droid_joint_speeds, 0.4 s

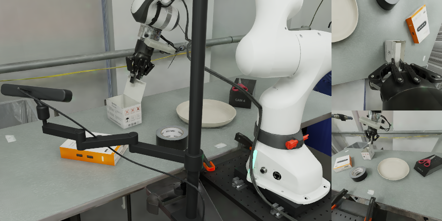R joints -25 34 27 -102 11 131 -12, 650 70 164, -3 38 -92, -6 92 38, 16. Camera -486 691 601, 76 -51 -41, -56 -83 0

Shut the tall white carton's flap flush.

[0.11, -0.04, -0.06, -0.01, -0.12, 0.01, 0.14, 1.00]
